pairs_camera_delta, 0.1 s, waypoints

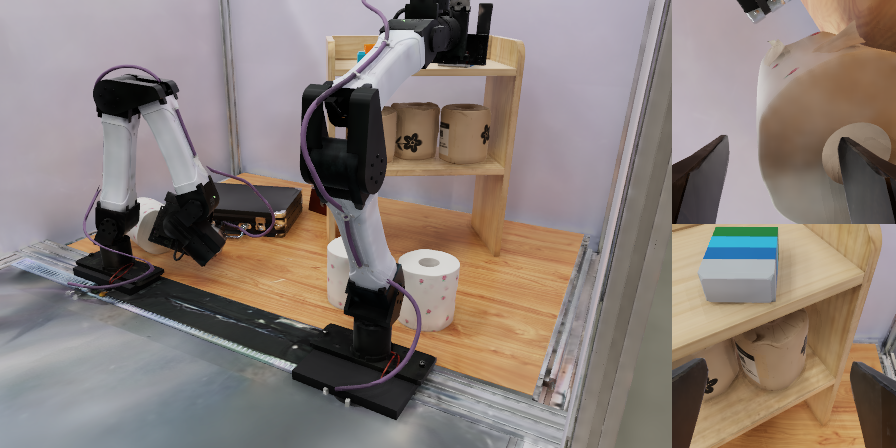R 227 -323 1001, 47 -34 82, 88 18 -43, 88. L -400 -15 1258, -25 -3 97, -35 94 -6, 65. Camera 553, 0 -92 -38

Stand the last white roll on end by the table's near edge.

R: position x=+0 y=+0 z=+0 rotation rx=+0.5 ry=+0.4 rz=+0.0 grip=+1 | L: position x=-2 y=+1 z=+7 rotation rx=-0.4 ry=+1.2 rz=-2.8 grip=-40
